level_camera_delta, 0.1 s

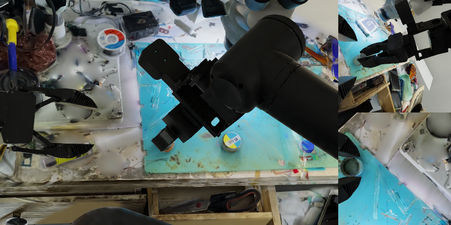R 111 835 476, -22 96 18, 64 0 77, 32. L -26 747 433, 94 30 13, -1 43 -90, 58. Camera 872, 12 84 53, 99 -14 0

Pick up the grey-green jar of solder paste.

R501497500500500500468 L500500500500500500499
